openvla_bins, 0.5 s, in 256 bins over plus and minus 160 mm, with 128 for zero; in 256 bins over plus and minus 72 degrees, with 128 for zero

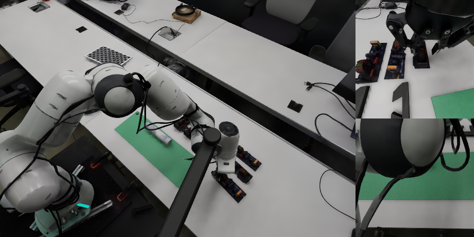R 214 268 941, 11 68 72, -78 51 -37, 56. Camera 977, 0 -57 -82

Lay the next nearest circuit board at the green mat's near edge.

128 127 126 128 128 128 1
